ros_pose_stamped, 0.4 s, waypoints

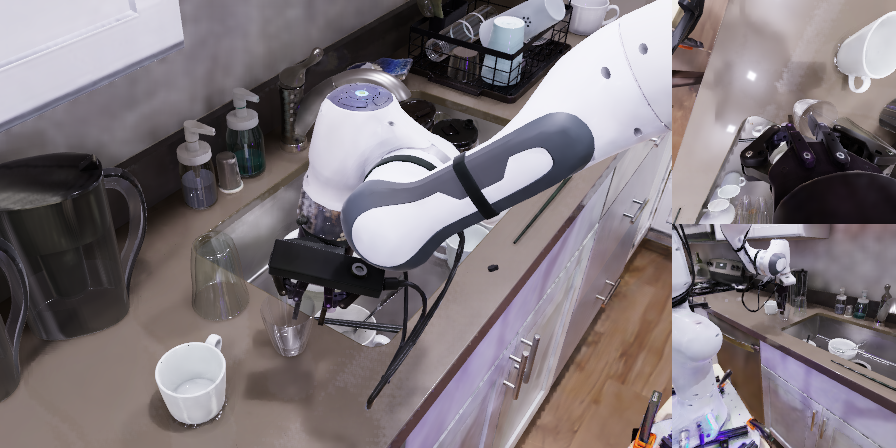R 503 239 72, 14 12 -98, 76 62 18, 32. Camera -15 687 768, 56 -54 -62, -69 -72 0
pose: {position: {x: 0.5026, y: 0.2390, z: 0.0716}, orientation: {x: 0.426, y: 0.900, z: 0.084, w: 0.038}}
gripper: {position: 0.0316}

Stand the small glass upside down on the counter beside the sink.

pose: {position: {x: 0.5039, y: 0.2191, z: 0.1109}, orientation: {x: 0.479, y: 0.835, z: 0.241, w: -0.127}}
gripper: {position: 0.0588}
